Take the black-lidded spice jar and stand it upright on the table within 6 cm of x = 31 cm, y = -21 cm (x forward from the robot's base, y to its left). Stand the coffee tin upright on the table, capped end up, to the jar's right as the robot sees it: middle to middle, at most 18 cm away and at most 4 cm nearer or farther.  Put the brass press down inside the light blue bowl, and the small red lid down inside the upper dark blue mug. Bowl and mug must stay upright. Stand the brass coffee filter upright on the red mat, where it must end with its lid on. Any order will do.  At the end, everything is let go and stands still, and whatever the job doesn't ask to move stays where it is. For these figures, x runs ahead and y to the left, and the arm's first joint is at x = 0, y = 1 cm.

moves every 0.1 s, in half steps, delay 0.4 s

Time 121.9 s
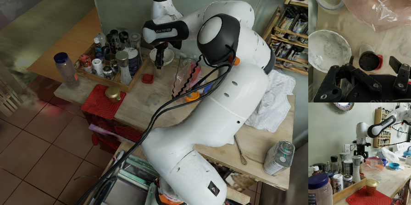C554 R507696455501600498483498401084e551585354

R490530514
R492524513
R492518513
R493514514
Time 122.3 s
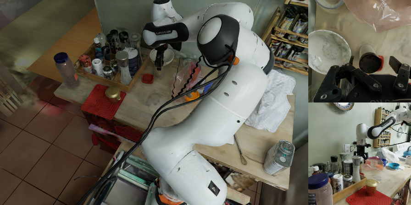C554 R507698455501600498484499401084e551586355

R493512514
R493512514
R493510512
R494506509
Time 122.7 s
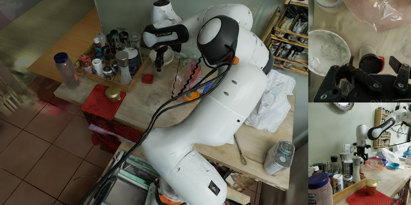C554 R507700455500600498484498401084e551587356

R497502507
R500500504
R503498505
R503498505
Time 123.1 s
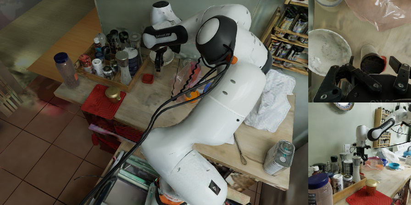C554 R506702456500600500482500402084e550588356

R502498503
hold
hold
hold
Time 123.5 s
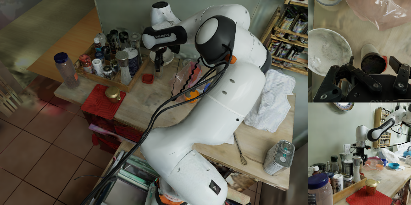C554 R506702457500600500482500402084e550588356

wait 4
R499498498500500500460
R499498498500500500460
R499498498500500500460
R499498498500500500460
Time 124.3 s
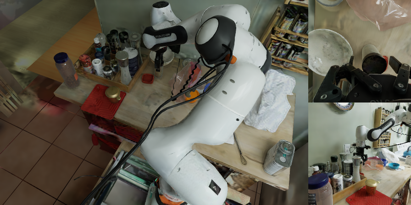C554 R506702457500600500482500402084e550588357

R499496498500500500466
R499496498500500500476
R506480494500500500479
R511464491500500500479
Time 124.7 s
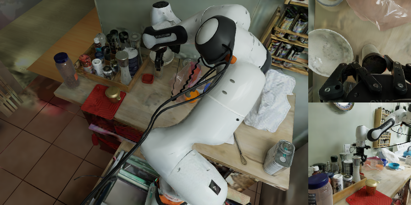C554 R506702457500600500482500402057e550588357

R518440484500500500479
R526422474
R529420445
R525426417
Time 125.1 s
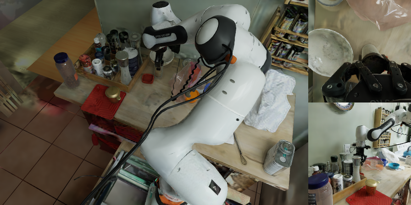C554 R505701457500600501482501402049e550588356

R521438393493498497490
R521448382493498497490
R522452379495498496490
R522456379495498496490e456402392
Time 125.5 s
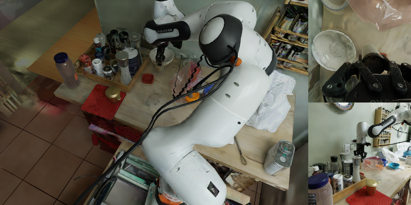C554 R507693457499600503481503402049e552584352

R524458382e446404387
R526462386
R534464390501500494490
R539470391501500494490
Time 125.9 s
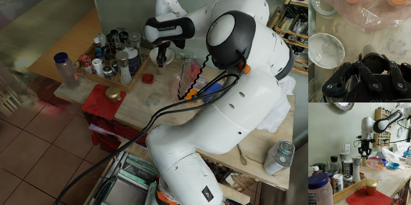C554 R508685445498600501481500402049e553575341

R549478395500500493490
R552486400
R552490404
R553488409
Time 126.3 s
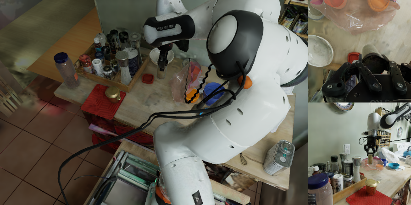C554 R510677431498600500482499402049e550565327

R555486412
R556480414
R559478414
R560478416
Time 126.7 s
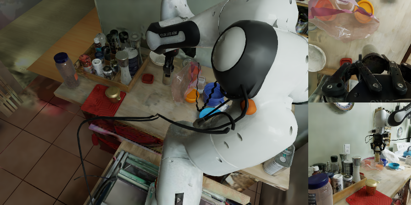C554 R516673418501600500481500402049e550561312

R561480418
R559480419
R560482420
R564482423
